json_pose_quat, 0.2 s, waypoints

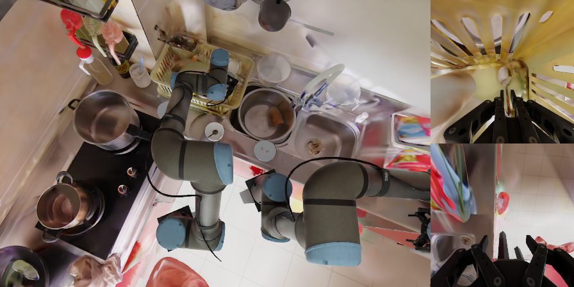R -331 -618 224, 0 4 -100, -76 65 3, 88. L 529 -177 57, -6 8 -99, -65 75 10, 19. Camera 27 32 1171, 24 -10 -97, -38 -92 0
{"right": {"position": [-0.331, -0.618, 0.224], "rotation": [0.007, -0.418, 0.908, 0.020], "gripper": 0.088}, "left": {"position": [0.529, -0.177, 0.057], "rotation": [0.017, 0.350, -0.935, -0.047], "gripper": 0.019}}

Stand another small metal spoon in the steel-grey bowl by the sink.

{"left": {"position": [0.529, -0.177, 0.050], "rotation": [0.017, 0.350, -0.935, -0.049]}}
